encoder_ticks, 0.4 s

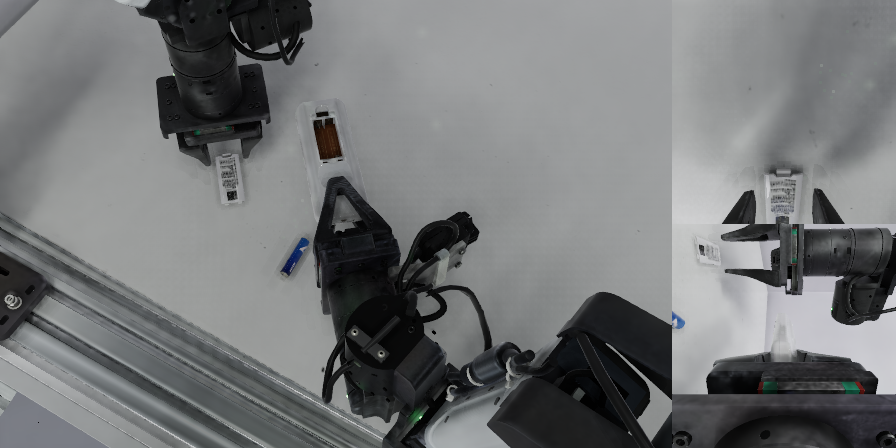R joints 78 133 55 76 38 90, 211 84 95, 77 64 -2, 2 1 100, 22. L joints -34 100 57 -47 2 -74, 239 236 27, -2 -2 -100, 64 -77 1, 33. Camera -101 -81 703, 42 23 -88, 49 -87 1
2932,3560,2678,2917,2479,3076,22,1666,3184,2701,1519,2070,1204,33

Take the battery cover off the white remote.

2932,3560,2678,2918,2479,3076,0,1672,3204,2689,1536,2067,1210,32
